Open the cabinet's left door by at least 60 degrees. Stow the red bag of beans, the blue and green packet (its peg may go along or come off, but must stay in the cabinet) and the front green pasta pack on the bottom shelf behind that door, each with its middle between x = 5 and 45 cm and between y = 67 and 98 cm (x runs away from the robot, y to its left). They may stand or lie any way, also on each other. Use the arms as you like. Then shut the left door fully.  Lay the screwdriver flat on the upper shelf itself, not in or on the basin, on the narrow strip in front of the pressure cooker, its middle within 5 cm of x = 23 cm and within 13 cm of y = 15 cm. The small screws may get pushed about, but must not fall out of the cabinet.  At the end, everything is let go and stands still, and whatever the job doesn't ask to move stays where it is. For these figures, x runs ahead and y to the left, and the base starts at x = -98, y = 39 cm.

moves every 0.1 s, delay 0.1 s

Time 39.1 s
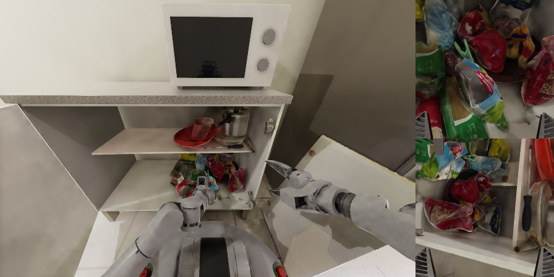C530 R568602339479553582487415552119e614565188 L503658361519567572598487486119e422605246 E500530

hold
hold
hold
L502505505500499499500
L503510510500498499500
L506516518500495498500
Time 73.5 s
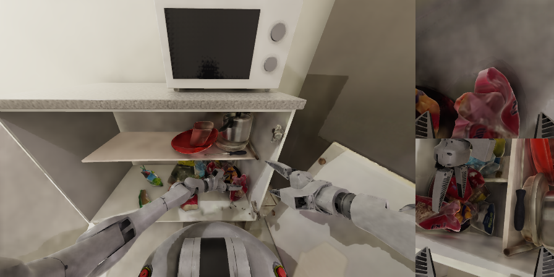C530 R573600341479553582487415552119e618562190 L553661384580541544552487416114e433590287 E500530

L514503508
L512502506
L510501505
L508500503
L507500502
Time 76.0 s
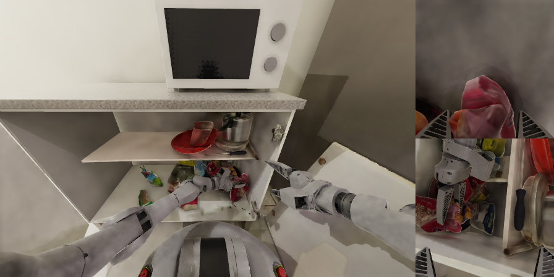C530 R573600341479553582487415552119e618562190 L562661386580541543551489415067e442589291 E500530

L491484492499495500460
L486472485499491498460
L480464479498487497460
L474463472497486498460
L474464464496486497490
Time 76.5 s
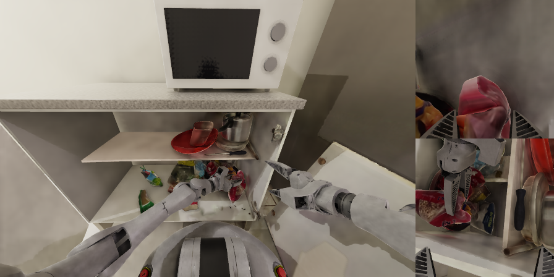C530 R573600341479553582487415552119e618562190 L553650381571542556565489425058e430594278 E500530

L472464465496486497490
L472466466496487497490
L470466468497489497490
L468466470497489497490
L466467471497489497490
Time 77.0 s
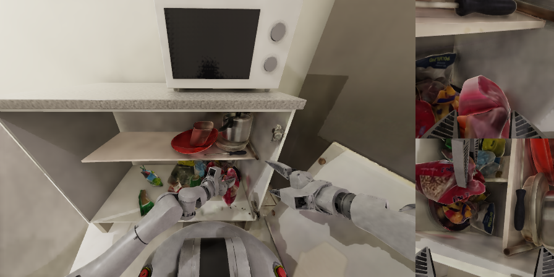C530 R573600341479553582487415552119e618562190 L535633368556544570582483445057e420598256 E500530

L467467471498490496490
L467468472498490497490
L466468472497489497490
L469468473498490496490
L471469475498491496490
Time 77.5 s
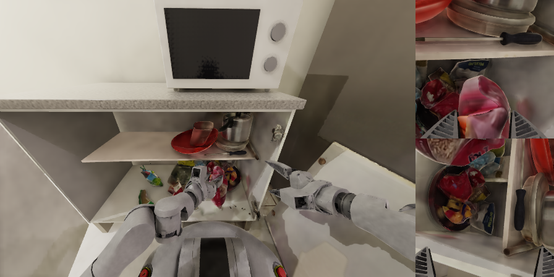C530 R573600341479553582487415552119e618562190 L515617356541545579591480464057e417599237 E500530

L481478481498494497490
L490484487499496498490
L498491493
L501494497
L503495498
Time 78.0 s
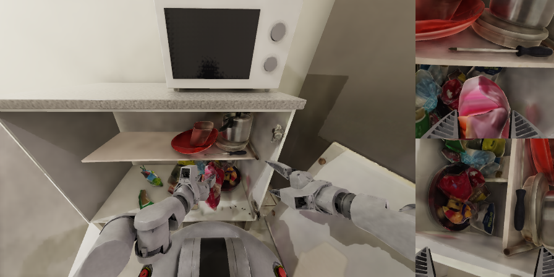C530 R573600341479553582487415552119e618562190 L506610350534546582594477473056e419599228 E500530

L503495498
L503495499
L503495499
L502497499
L502498499
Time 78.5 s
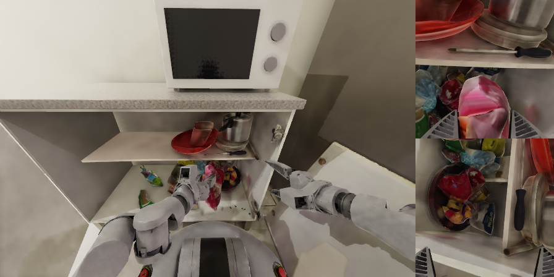C530 R573600341479553582487415552119e618562190 L507609349535546582593477473056e419599227 E500530

L502498500
L501498500
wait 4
L495500503500499499490e498498496
L481502509500495498490e498497488
L461507515499490497490e500496478
L439513520498485496490e502494468
L419518519498482496490e504491460
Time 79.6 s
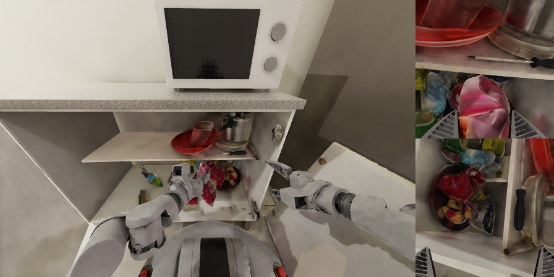C530 R573600341479553582487415552119e618562190 L496609354529544585594472482056e419598222 E500530

L403522513497480496490e505488454
L391526502497479498490e507484452
L387526491498479500490e508481451
L387525479497479502490e509478453
L392520471497481503490e509477458
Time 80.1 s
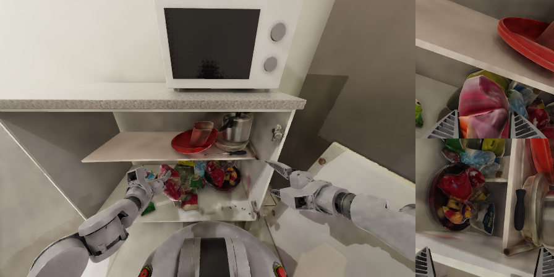C530 R573600341479553582487415552119e618562190 L442616357498544590594469517055e422591200 E500530

L409515468498485504490e509478464
L432511471498489503490e508482472
L458508480498494503490e505488484
L484505491e502495493
L497504497
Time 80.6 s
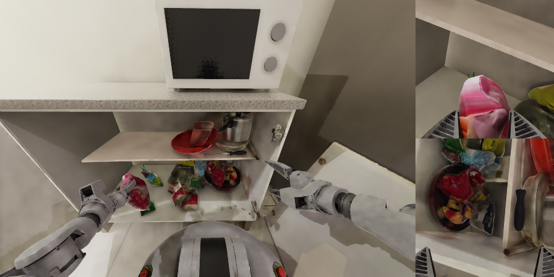C530 R573600341479553582487415552119e618562190 L406620345478545586590475536055e425582186 E500530

L497502498
L497502499
L497502499
L497502499
L498501499
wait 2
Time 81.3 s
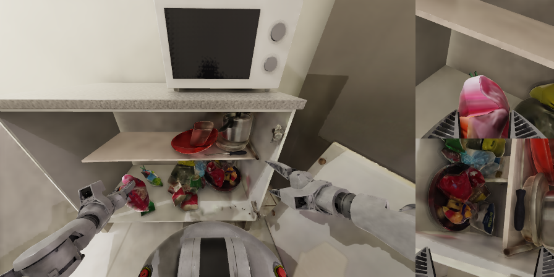C530 R573600341479553582487415552119e618562190 L406621345478546586590476536055e425582186 E500530

hold
L496502502e501502502
L485506507501499501490e500507507
L469510515502497503490e500513515
L455514522502496504490e499519523
L446517527502497504490e498522530
L440521530502497504490e497524536
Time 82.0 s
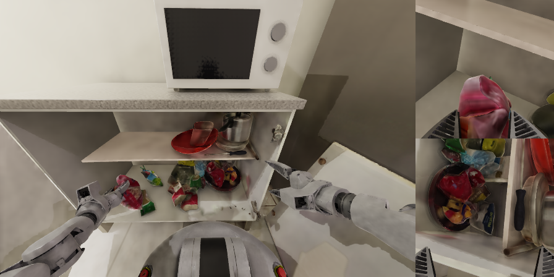C530 R573600341479553582487415552119e618562190 L391628350473544586590479539055e425587193 E500530

L438525530501496503490e497524541
L440527531501497501490e497522545
L446528531e497520548
L454530530500498498490e497517549
L464530529500499497490e497513548
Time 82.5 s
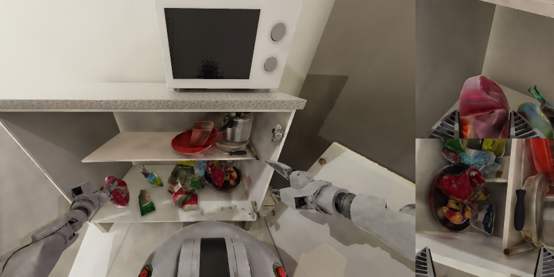C530 R573600341479553582487415552119e618562190 L361644363468543584589483543054e424598213 E500530

L475528528500501496490e497509546
L484525526499501495490e497506541
L493518524500501495490e497503535
L498513519500502496490e498501526
L499506512500501497490e499500516
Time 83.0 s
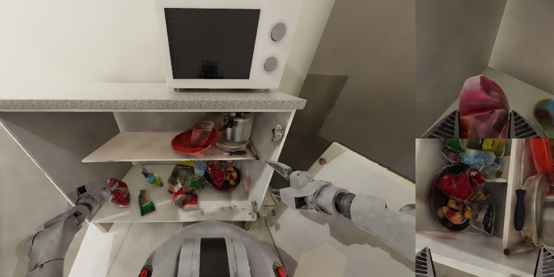C530 R573600341479553582487415552119e618562190 L352660373472548583588479542054e422602232 E500530

L499499507e499500508
L500499503
L500499502
L500499502
hold
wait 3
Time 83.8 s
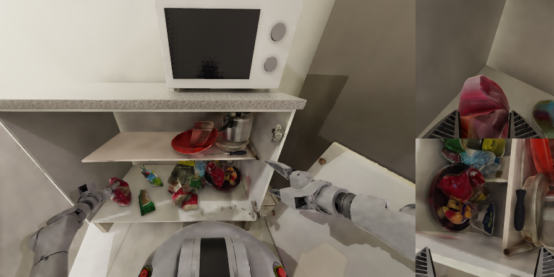C530 R573600341479553582487415552119e618562190 L351661375473548583588477542054e422602235 E500530

hold
L501499500501500500540
L501499500501500500540
L501499497500500500540
L503499495499500499534
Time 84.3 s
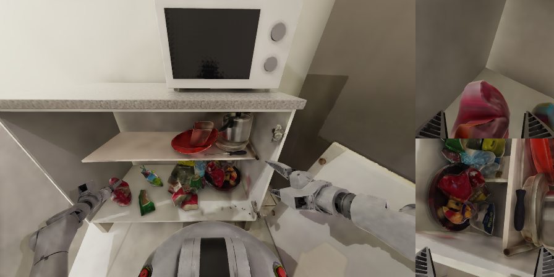C530 R573600341479553582487415552119e618562190 L351659376473547584588477541091e422602234 E500530

L507489482499500500525
L511480469500500500511
L516474460499500502500
L519470458498500503500
L521466459497501504500
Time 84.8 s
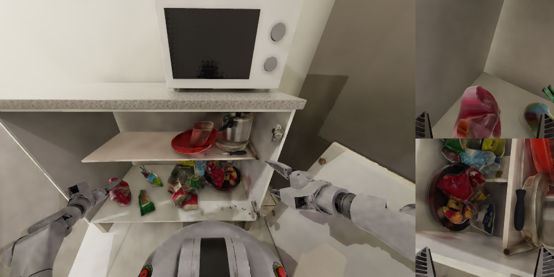C530 R573600341479553582487415552119e618562190 L355647365472546584589479541119e427602224 E500530

L521466460497501505500
L520466462497501506500
L519468464497501505500
L514478473498501504500
L509488481
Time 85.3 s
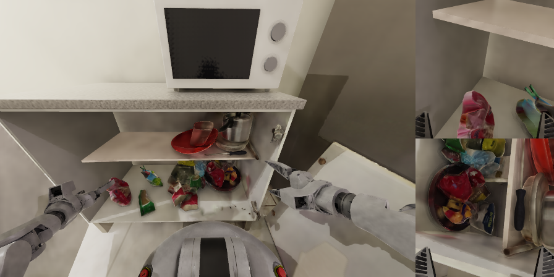C530 R573600341479553582487415552119e618562190 L365628348470546583591489539119e433600207 E500530

L504497489
L502501495
L501503497
L501503498
L500503498
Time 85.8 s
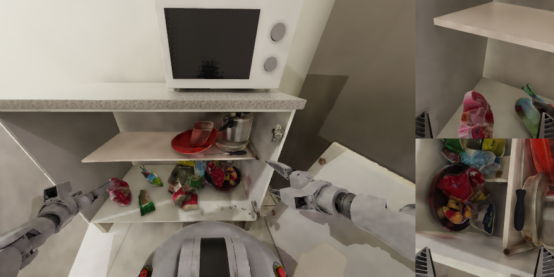C530 R573600341479553582487415552119e618562190 L366625345469546583592490539119e435598204 E500530

L500503498
L501502498
L500502499
L500501500
hold
L500501499e500499498
L500503498499500502500e498497494
L500506496499501504500e496493489
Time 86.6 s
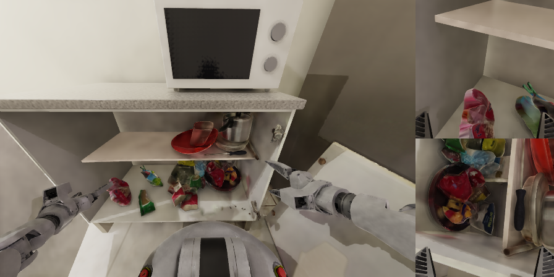C530 R573600341479553582487415552119e618562190 L367626344469547583591490539119e435598203 E500530

L501509494499503505500e494489484
L501514491498503505500e492485479
L503518488497503506500e490481476
L505520484497503507500e489477473
L507523479497504506500e488472470
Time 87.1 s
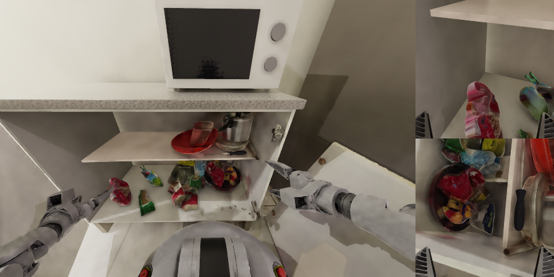C530 R573600341479553582487415552119e618562190 L368632341468546583593500536119e432591194 E500530

L509526474497505506500e487468469
L511528469496504506500e486464470
L513529463496504505500e486460471
L515529456496504504500e486457473
L516528450496503502500e486454475
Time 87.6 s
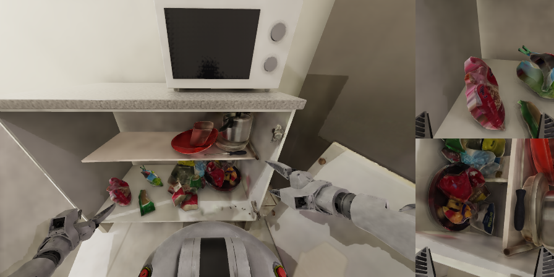C530 R573600341479553582487415552119e618562190 L374644327470547583595510529119e426574180 E500530

L516526444496503501500e486452478
L515524438496502501500e486451482
L514520433496501501500e487451486
L513515430496500500500e488452489
L511510428495499499500e488453493
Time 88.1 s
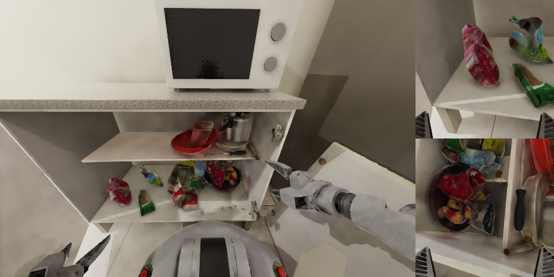C530 R573600341479553582487415552119e618562190 L382655298471550581596513526119e419552170 E500530

L508504429495498499500e489454496
L506500430495498499500e490458499
L504496433496497499500e491461502
L502492438496497499500e491465504
L501490445496497499500e492469505
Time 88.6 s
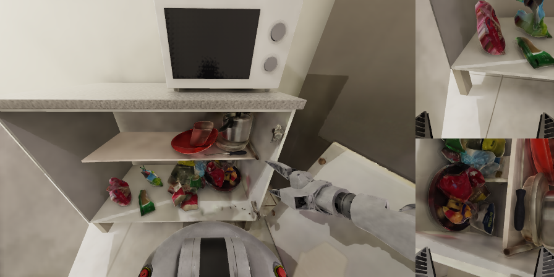C530 R573600341479553582487415552119e618562190 L386655265468556577595513530119e415531169 E500530

L500490453496497500500e494474505
L500490462497498500500e496479504
L500492472498499500500e497485503
L499495483e498491502
L500498493e498495502
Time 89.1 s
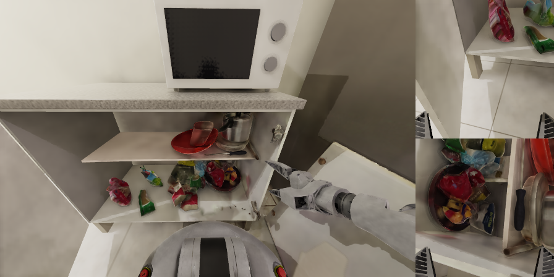C530 R573600341479553582487415552119e618562190 L386651246466560573593514533119e412521170 E500530

L501500498
hold
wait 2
L491498497
L482495495
L473492500502500501500
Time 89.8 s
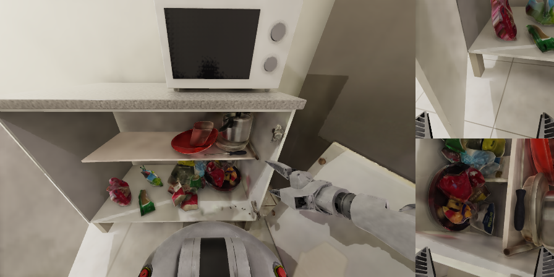C530 R573600341479553582487415552119e618562190 L384650244465560572593514534119e411520171 E500530

L468490504503500501500
L473491506503501501500
L482491517505502502500
L485489528506502503500e499508500
L490491525505501502500
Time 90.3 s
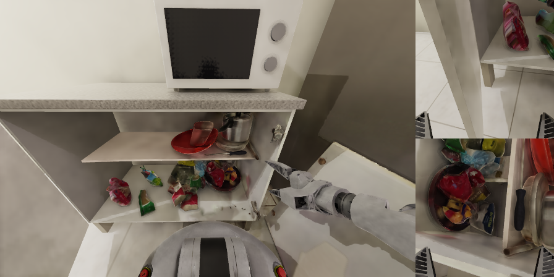C530 R573600341479553582487415552119e618562190 L372646245464556575593514534119e408520174 E500530

L504492523504501501500
L514490530504502501500
L515489530504502502500
L520490526503502501500
L527489527503502501500
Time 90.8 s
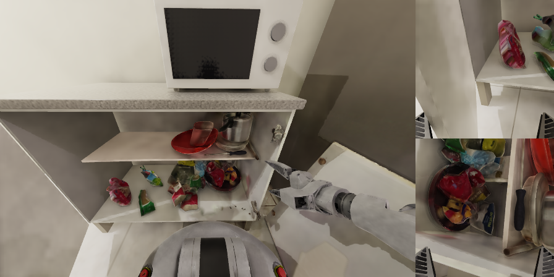C530 R573600341479553582487415552119e618562190 L373641259464549579593515533120e408522173 E500530

L530489526503502501500
L520493516
L519493517502502500500
L525491521503502501500
L530489526504502501500e509507493
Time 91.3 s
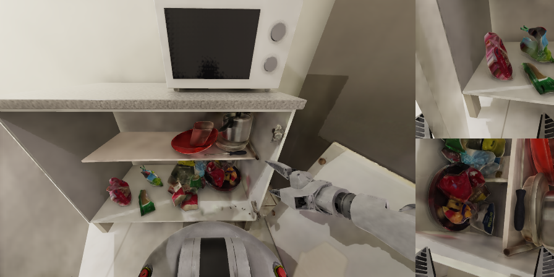C530 R573600341479553582487415552119e618562190 L384637269465546582594515531120e410522172 E500530

L519492519
L518491519502501501500
L524490523502501501500
L528488527503502500500
L518491519503502500500
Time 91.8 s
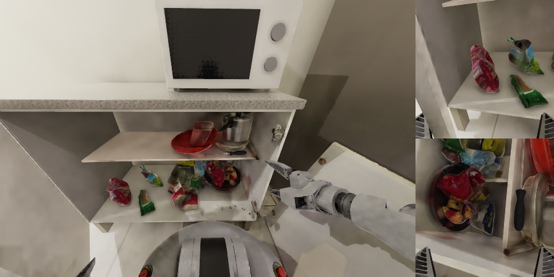C530 R573600341479553582487415552119e618562190 L396633279466542584594515530120e412525170 E500530

L517493520
L521493526502501501500
L526491532503502501500
L517493523502502501500
L515494524
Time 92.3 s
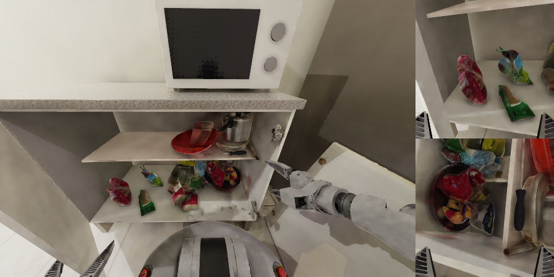C530 R573600341479553582487415552119e618562190 L405631290467540586594515529120e413531170 E500530

L519495530501502501500
L523494535502503500500
L515494525502502500500
L513495526
L515497532501502501500
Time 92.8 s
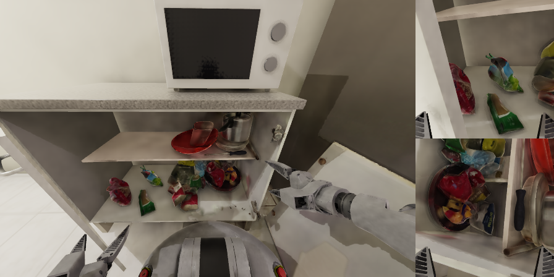C530 R573600341479553582487415552119e618562190 L412630301468539586595515528120e411539172 E500530

L517495538502503500500
L512495526
L510496526
L511498532500501500500
L512496539501502500500
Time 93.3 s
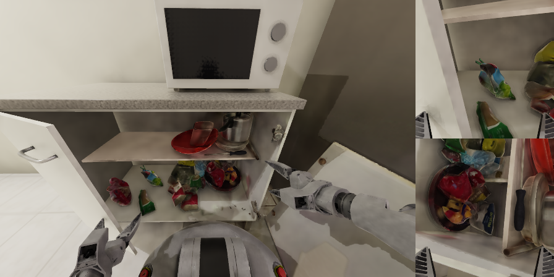C530 R573600341479553582487415552119e618562190 L418630315470539587595516526120e409550177 E500530

L511495540
L509495538501502500500
L507494530
L504494526
L503496523
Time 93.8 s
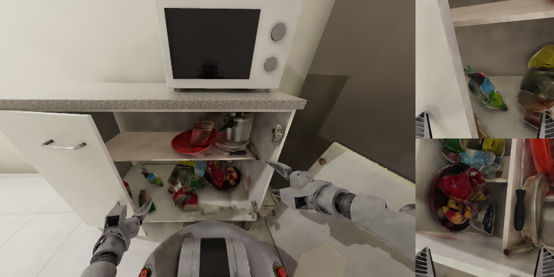C530 R573600341479553582487415552119e618562190 L421630331472539588596515523120e407563186 E500530

L503496521502501501500
L502497512
L501498510
L500499510
L500499510
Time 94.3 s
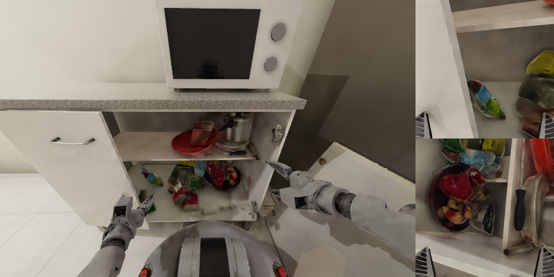C530 R573600341479553582487415552119e618562190 L422629338473538588596516523120e406569191 E500530

L500499509
L501499508
L501499506
L501500506
L500500506
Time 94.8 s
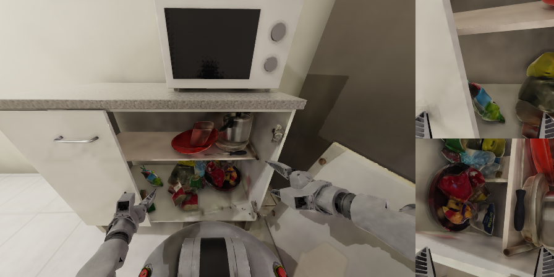C530 R573600341479553582487415552119e618562190 L423629341473538589596516523120e406572193 E500530

L500500506
L500499504
hold
hold
hold
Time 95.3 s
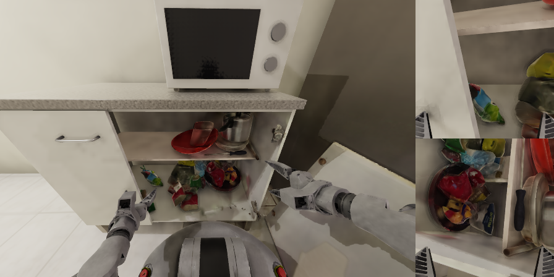C530 R573600341479553582487415552119e618562190 L422629343473538588596516523120e406572194 E500530

L501496496
L501492491
L501482480
L501474472
L502474469
L502477469
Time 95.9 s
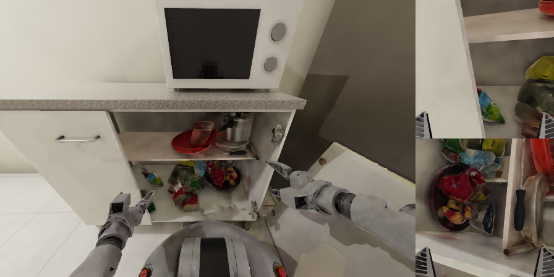C530 R573600341479553582487415552119e618562190 L423623336473538589596515523120e406566189 E500530

L501483478
L500489486
L499493494
L499496498
L498496500
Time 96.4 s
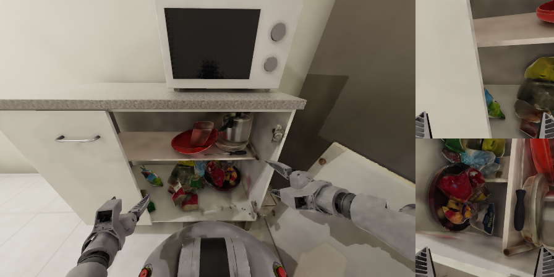C530 R573600341479553582487415552119e618562190 L424616327473539588596515523120e406555181 E500530

L498496500
L500498501
hold
hold
hold
